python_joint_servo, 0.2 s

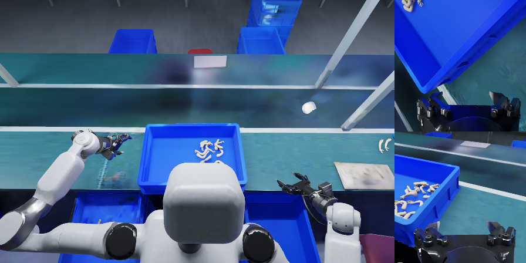R joints -132 51 111 123 51 -34 -53, 301 -434 220, 74 33 -58, 41 -91 0, 88. L joints 144 3 -115 -108 5 -18 57, 493 358 176, 47 -25 -84, -63 57 -52, 88. Camera -95 -22 1165, 57 0 -82, 1 -100 0
right.servo_j([-2.303, 0.891, 1.929, 2.151, 0.882, -0.592, -0.920])
right.gripper.move(0.088)
left.servo_j([2.513, 0.049, -2.010, -1.876, 0.081, -0.320, 0.989])
left.gripper.move(0.088)

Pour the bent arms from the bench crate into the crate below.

left.servo_j([2.509, 0.238, -1.993, -1.815, 0.281, -0.483, 1.013])
